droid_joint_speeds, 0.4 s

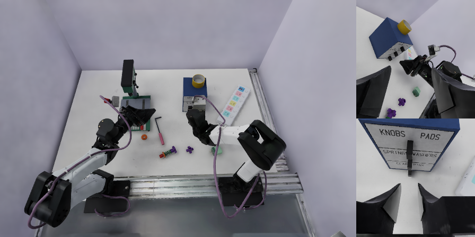R joints 43 91 36 25 39 18, 348 -116 99, 93 -1 -38, 1 -100 5, 30. L joints -23 57 17 45 16 -51, 278 105 245, 77 -63 10, -46 -45 76, 76. Camera -184 -2 954, 51 -2 -86, -3 -100 1

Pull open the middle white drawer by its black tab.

[0.00, 0.17, 0.02, 0.21, 0.02, -0.01, 0.65, 0.00, 0.00, 0.00, 0.00, 0.00, 0.00, 0.12]
